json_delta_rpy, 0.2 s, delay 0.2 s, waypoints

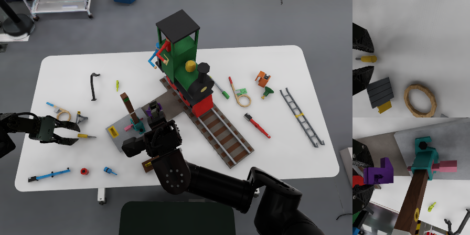R 524 69 78, 74 15 -66, 56 40 72, 28. L 440 380 22, 14 -45 -88, 97 -11 21, 26. Camera 161 -12 856, 39 1 -92, 0 -100 -1

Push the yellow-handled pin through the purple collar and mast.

{"right": {"position": {"x": 0.5, "y": 0.2, "z": 0.4}, "rotation": {"roll": 0.2, "pitch": -0.4, "yaw": 0.3}, "grip": 0.00}, "left": {"position": {"x": 0.3, "y": -2.0, "z": -4.0}, "rotation": {"roll": -0.5, "pitch": -0.1, "yaw": 0.1}}}
